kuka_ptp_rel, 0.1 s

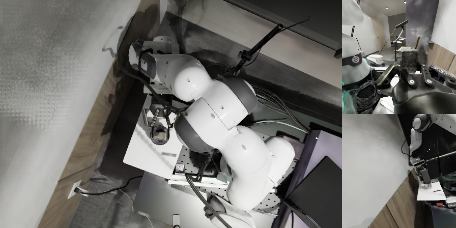R joints -18 32 -14 -124 43 72 12, 328 11 195, -34 94 -7, 94 34 -1, 50. Camera 305 -14 1545, 1 -4 -100, -93 -37 0

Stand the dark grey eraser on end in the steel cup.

PTP_REL {A1 0.02, A2 0.43, A3 0.03, A4 0.13, A5 0.05, A6 0.18, A7 -0.22}
GRIP(10.0)
